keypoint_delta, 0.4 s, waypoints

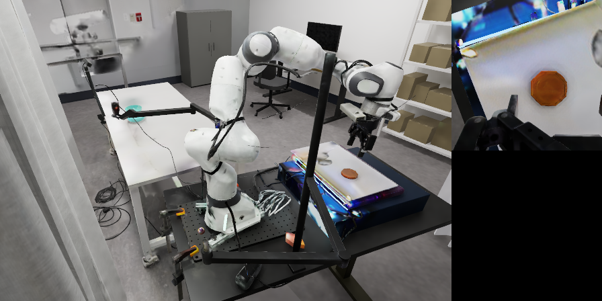R 519 573 954, -17 98 -2, -4 1 100, 87. Camera 836, 0 51 86, 100 0 0

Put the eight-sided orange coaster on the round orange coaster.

R498502498500500497500499506
